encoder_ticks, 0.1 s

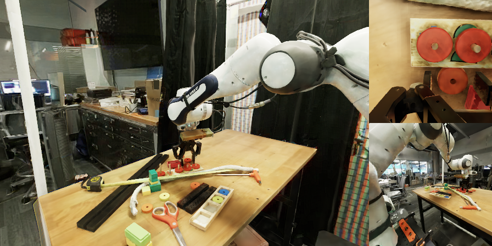R joints -3 42 -6 -82 4 123 12, 716 -90 21, -2 0 -100, 37 93 0, 50. Camera 133 473 423, 70 -66 -25, -69 -72 -3
2014,2527,1984,1117,2098,3446,2183,50

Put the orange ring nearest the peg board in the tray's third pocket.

2015,2522,1985,1098,2100,3473,2182,50
